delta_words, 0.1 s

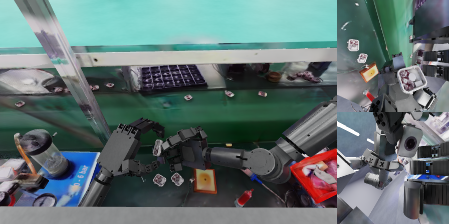R -28 474 251, -89 -37 -27, 40 -92 -5, 30, tips -58 -67 136, -69 -116 136, -34 -106 114, -6 -90 64. L -47 468 256, 69 72 9, 5 -18 98, 74, tips -58 70 137, -72 152 129, -50 178 130, -11 105 32. Base. Camera 755, 0 75 66, 100 0 0

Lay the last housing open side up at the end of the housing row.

R left 1 up 2 away 1 tipaway 0 close 3t500499499i500499500m499498502r500500500 L right 2 up 1 tipaway 0 close 39t502515488i504492498m517461492r500500500 B500500500
